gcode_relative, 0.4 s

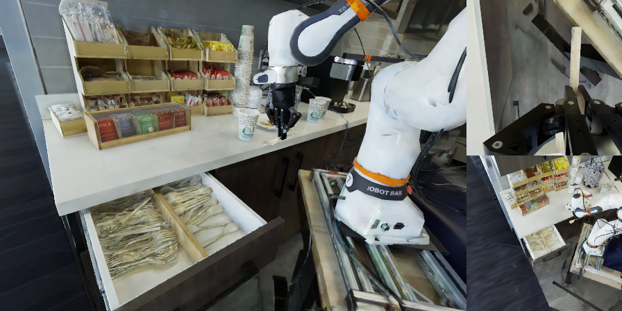R 218 -195 97, -18 1 -98, -71 70 13, 8. Camera 301 515 361, 9 -89 -46, -98 -15 9

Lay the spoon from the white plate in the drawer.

G91 G1 X18.1 Y40.9 Z-8.8 A0.9 B0.2 C0.6 S0.5
